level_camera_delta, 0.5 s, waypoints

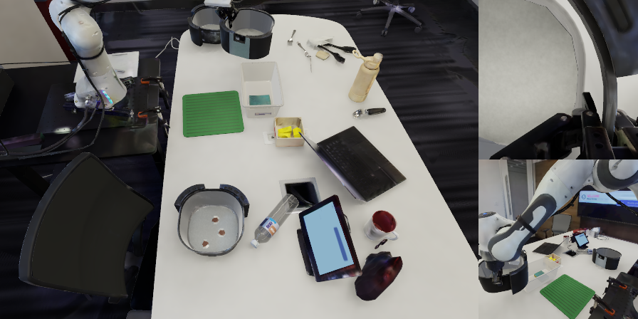R -52 886 1428, 14 99 -6, -91 16 38, 6. Camera 1120, 0 83 55, 100 0 0

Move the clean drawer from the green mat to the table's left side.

R530533574499471499494
